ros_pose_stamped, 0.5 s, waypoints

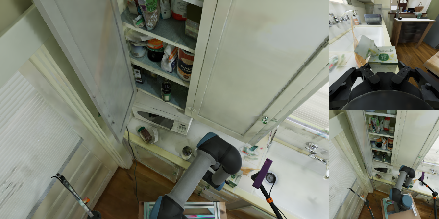R 345 -362 83, -45 -74 -50, -85 52 1, 85. Camera 50 111 1729, 45 0 -89, 0 -100 0
pose: {position: {x: 0.3451, y: -0.3617, z: 0.0827}, orientation: {x: 0.426, y: -0.754, z: 0.243, w: 0.437}}
gripper: {position: 0.0848}

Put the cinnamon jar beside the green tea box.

pose: {position: {x: 0.4292, y: -0.2079, z: 0.1617}, orientation: {x: 0.649, y: -0.601, z: 0.271, w: 0.379}}
gripper: {position: 0.0846}
